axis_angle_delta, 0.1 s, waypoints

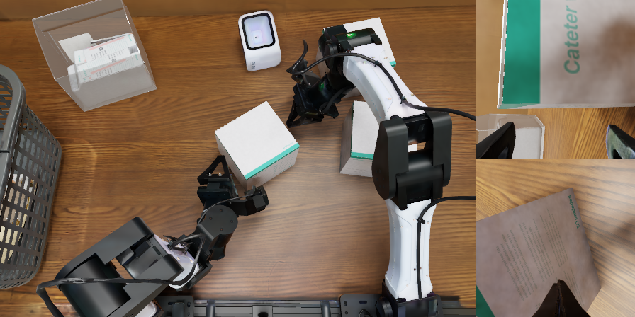R 400 -65 88, -23 57 -79, 12 -79 -61, 0. L 291 84 88, 94 -12 -31, -33 -17 -93, 62. Camera 30 24 915, 33 3 -94, -1 -100 -4

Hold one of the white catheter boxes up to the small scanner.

right position: 0.2 -0.5 -1.6; rotation: -0.72 0.53 -0.45 3.9
left position: -0.2 0.7 -2.4; rotation: 0.04 0.18 0.98 3.5; gripper: 6.2
